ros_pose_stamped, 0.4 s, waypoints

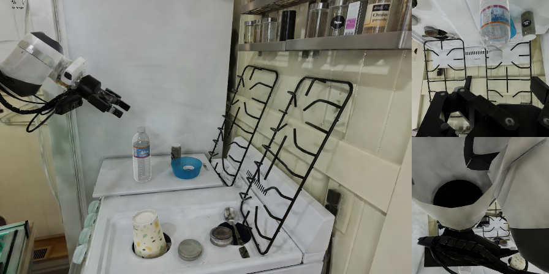R 401 304 287, 75 -34 -56, 42 91 1, 87. Camera 258 -541 488, 45 84 -32, 89 -46 5
pose: {position: {x: 0.4009, y: 0.3041, z: 0.2867}, orientation: {x: 0.190, y: 0.862, z: -0.097, w: 0.459}}
gripper: {position: 0.0866}

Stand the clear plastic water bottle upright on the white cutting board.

finished: true
